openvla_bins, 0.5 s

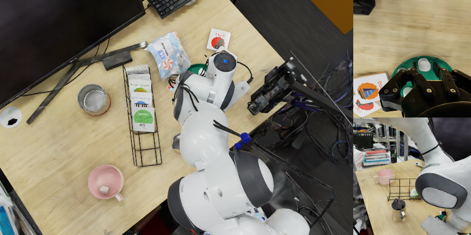R 143 -95 1188, 0 21 98, -74 66 -14, 46. Camera 1170, 1 -21 -98

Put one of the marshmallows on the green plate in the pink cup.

127 127 126 128 128 128 71
